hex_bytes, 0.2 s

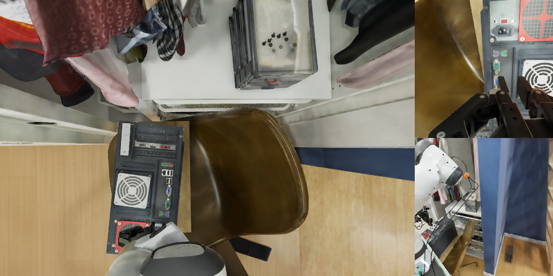R -53 698 -189, 7 99 7, -99 6 13, 20. Camera 731, 8 100 2, 100 -8 0

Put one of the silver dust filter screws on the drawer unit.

8BB8798847E38207F3C58
